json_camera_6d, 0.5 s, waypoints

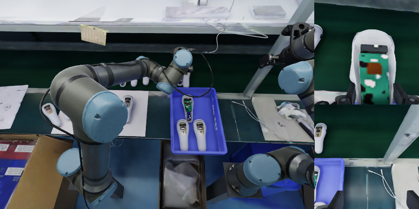R 480 -159 742, 2 12 99, 100 2 -3, 87. L 130 -189 1020, 9 -2 100, 99 -6 -9, 56. Camera 953, -2 -55 -83
{"right": {"position": [0.480, -0.159, 0.742], "rotation": [0.022, -0.992, 0.124, 0.999, 0.019, -0.027], "gripper": 0.087}, "left": {"position": [0.130, -0.189, 1.020], "rotation": [-0.057, -0.998, -0.020, 0.995, -0.056, -0.087], "gripper": 0.056}}

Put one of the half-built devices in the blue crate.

{"right": {"position": [0.480, -0.159, 0.742], "rotation": [0.022, -0.992, 0.124, 0.999, 0.019, -0.027], "gripper": 0.087}, "left": {"position": [0.266, -0.029, 1.015], "rotation": [-0.145, -0.989, -0.023, 0.989, -0.144, -0.024], "gripper": 0.016}}
